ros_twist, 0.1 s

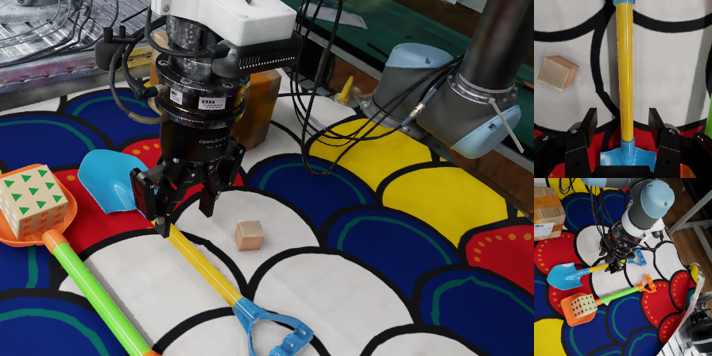R 554 4 56, -1 1 -100, 100 -4 -1, 61. Camera 831 293 455, -65 -44 -61, -68 71 21

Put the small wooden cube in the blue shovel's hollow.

twist: {linear: {x: -0.136, y: 0.081, z: 0.006}, angular: {x: 0.00, y: 0.00, z: -0.81}}
gripper: {position: 0.061}
